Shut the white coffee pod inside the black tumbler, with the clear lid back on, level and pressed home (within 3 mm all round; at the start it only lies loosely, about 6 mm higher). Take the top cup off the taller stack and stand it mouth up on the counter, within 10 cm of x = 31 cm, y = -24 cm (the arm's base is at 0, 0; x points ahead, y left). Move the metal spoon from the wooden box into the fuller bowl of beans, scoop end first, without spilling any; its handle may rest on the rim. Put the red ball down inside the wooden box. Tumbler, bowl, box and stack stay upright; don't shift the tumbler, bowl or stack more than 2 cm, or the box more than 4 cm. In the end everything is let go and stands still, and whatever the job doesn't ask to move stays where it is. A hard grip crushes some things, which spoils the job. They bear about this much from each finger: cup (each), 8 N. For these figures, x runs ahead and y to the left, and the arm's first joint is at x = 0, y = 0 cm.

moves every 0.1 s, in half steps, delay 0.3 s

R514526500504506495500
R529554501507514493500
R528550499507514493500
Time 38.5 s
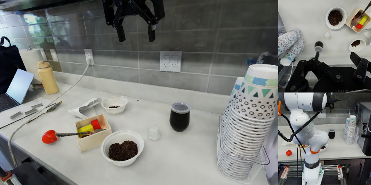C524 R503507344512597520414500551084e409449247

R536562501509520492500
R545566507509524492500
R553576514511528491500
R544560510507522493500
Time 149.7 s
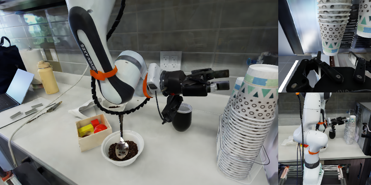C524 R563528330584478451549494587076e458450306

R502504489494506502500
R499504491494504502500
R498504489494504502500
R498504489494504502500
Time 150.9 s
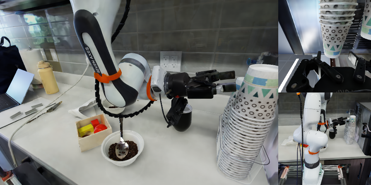C524 R565528328583475450550494586076e460451307

hold
R498498497
hold
hold
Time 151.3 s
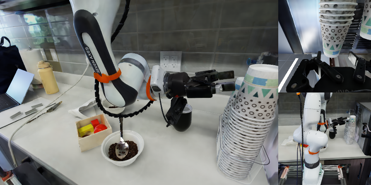C524 R565528328583475450550495586076e460451307

R518500484503502501500
R538504471504502502500
R556504462
R569508463
R561510476505496504500
R553516486502494503500
R543524494502494503500
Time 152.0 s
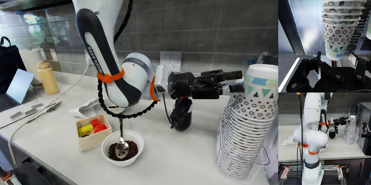C524 R568527323581475448553495585076e460451306

R533530503502492503500
R528536506502494503500
R523538507502494503500
R521538508504494502500
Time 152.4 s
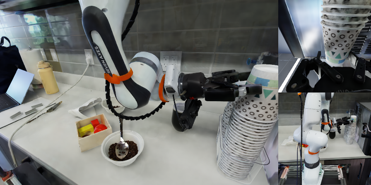C524 R574527320581475447554494584076e462452305

R520536506504494502500
R518534505503494501500
R518534505504492500500
R517534504504492500500
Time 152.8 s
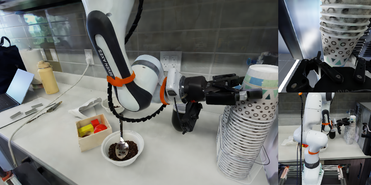C524 R575530320581476447554496584076e464453306

R515534505504494500500e529516498
R515534505504494500500e531518497
R515528505505494497500
R514520503505494497500
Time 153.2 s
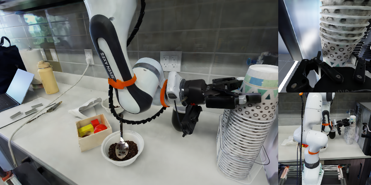C524 R575532320582476447553496584076e465454307

R512516504504494495500
R509512504504494495500
R509512504504494495500
R509512504505494497500
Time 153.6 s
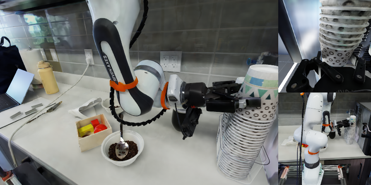C524 R576535320582477447553497585076e467455307

R508510502
R506508501
R503508501
R501506502
